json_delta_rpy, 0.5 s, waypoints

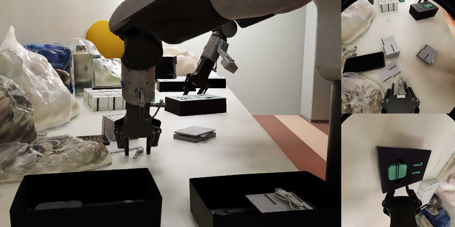R 197 -632 41, 46 4 -89, 85 27 45, 37. L 427 -83 14, -3 -53 -85, -100 6 0, 35. Camera 497 713 228, -17 -97 -18, -99 17 0

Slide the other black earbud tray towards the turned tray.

{"right": {"position": {"x": -35.1, "y": 98.1, "z": -3.8}, "rotation": {"roll": 13.2, "pitch": 5.4, "yaw": -13.9}, "grip": 0.54}, "left": {"position": {"x": -0.4, "y": 2.0, "z": -3.0}, "rotation": {"roll": 0.3, "pitch": 0.1, "yaw": 0.0}, "grip": 0.50}}
